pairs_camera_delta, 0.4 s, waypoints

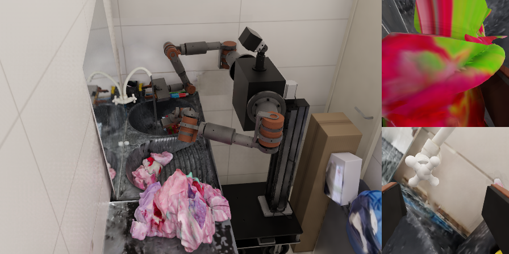R -288 -219 2115, -91 20 -36, -31 -90 31, 61. L -122 -15 2083, -16 23 96, 93 -30 22, 48. Camera 1103, 0 -83 -56

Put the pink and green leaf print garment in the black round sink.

R: position x=+0 y=+0 z=+0 rotation rx=+0.0 ry=-0.1 rz=+0.0 grip=+1 | L: position x=-21 y=+36 z=+25 rotation rx=-0.5 ry=-1.3 rz=+6.2 grip=-42
